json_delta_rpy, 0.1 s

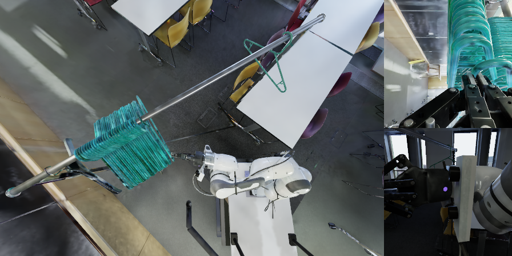R 766 -256 667, 99 -14 1, -1 0 100, 6. Camera 665 -274 1329, 0 -19 -98, -100 -1 0

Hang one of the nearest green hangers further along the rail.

{"arm": {"position": {"x": -20.4, "y": -10.6, "z": 4.8}, "grip": 0.01}}
